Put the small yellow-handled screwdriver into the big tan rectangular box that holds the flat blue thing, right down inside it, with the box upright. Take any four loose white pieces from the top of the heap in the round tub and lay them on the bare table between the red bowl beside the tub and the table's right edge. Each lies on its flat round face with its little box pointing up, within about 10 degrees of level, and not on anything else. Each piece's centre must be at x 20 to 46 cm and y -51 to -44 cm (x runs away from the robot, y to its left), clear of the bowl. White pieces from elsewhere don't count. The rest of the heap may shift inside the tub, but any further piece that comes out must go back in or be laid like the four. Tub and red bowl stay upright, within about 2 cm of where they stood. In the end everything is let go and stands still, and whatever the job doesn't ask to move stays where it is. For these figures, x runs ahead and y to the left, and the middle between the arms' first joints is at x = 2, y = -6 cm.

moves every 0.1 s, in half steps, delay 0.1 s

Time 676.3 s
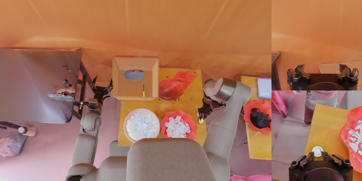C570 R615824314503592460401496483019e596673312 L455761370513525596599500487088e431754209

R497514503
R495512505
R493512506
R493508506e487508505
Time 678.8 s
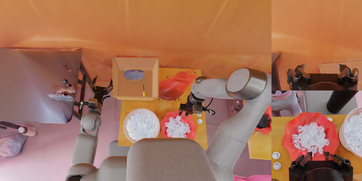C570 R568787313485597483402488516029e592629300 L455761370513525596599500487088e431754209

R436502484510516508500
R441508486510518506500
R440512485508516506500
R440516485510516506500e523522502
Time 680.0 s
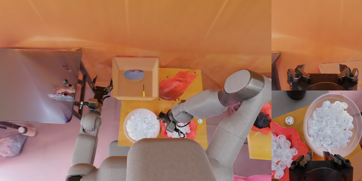C570 R536797309475596511414472543029e596643306 L455761370513525596599500487088e431754209

R465516486501506504500
R468514490501504504500
R468516496
R465518493502504501500
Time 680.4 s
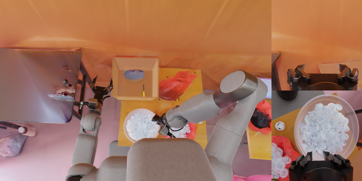C570 R528802307474595514417470547029e595652309 L455761370513525596599500487088e431754209

R478508502
R481508499
R484512502
R484512500
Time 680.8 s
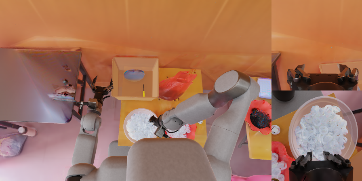C570 R526804306474595515417470547029e593656311 L455761370513525596599500487088e431754209

R486510502
R486508502
R486510502
R484510502
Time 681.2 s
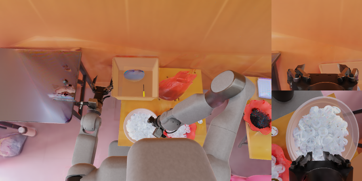C570 R524806306474595515417470547029e591658312 L455761370513525596599500487088e431754209

R488506503
R495500503
R497498503
R497498503
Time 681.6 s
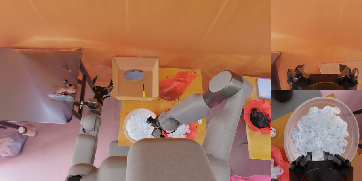C570 R522807307473595515417469547029e590661313 L455761370513525596599500487088e431754209

R497498503
R497498503
R497498503
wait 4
R495514503501500502500
R491524504
R492528502499500502500
R492518502
R497516503
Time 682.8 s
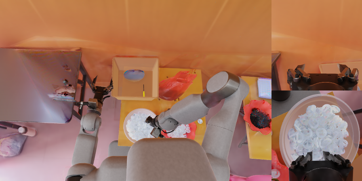C570 R521811308472595515418468548029e589664314 L455761370513525596599500487088e431754209

R494514502
R494514500
R494514500
R496516499
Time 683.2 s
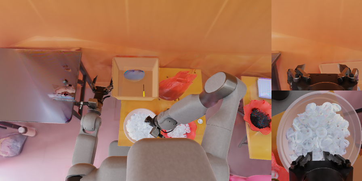C570 R520814308472595515418468548029e588666315 L455761370513525596599500487088e431754209

R496512499
R498506499
hold
hold
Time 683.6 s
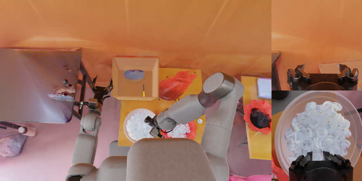C570 R520815308472595515418468548029e588668315 L455761370513525596599500487088e431754209

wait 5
R500500500500502500484
R500500500500502500484
R500500500500500500488
R500500500500500500494
